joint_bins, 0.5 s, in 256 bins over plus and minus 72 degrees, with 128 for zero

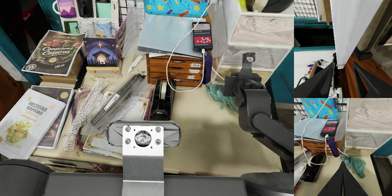R joints -22 50 41 -129 -34 -54 54, 427 -271 283, 87 -1 -50, -1 -100 0, 0. L joints -20 -40 17 44 -37 32 39, 233 659 38, 98 15 -15, -15 -3 -99, 49. Camera -4 -17 841, 52 5 -85, 3 -100 -4

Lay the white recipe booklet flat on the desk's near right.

128 128 128 128 128 128 128 0 109 129 127 150 125 124 119 127
